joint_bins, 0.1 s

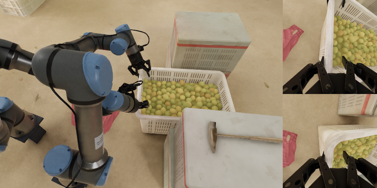R joints -79 -115 -91 -78 64 -4, 621 -215 281, -3 -49 -87, 51 -76 41, 56. L joints -151 -116 -104 -24 110 -83, 427 -324 283, 54 -9 -84, 51 -76 41, 56. Camera 42 -585 1073, 48 32 -82, 56 -83 0

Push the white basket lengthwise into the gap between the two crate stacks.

128 128 128 128 128 128 164 128 128 129 127 128 128 164
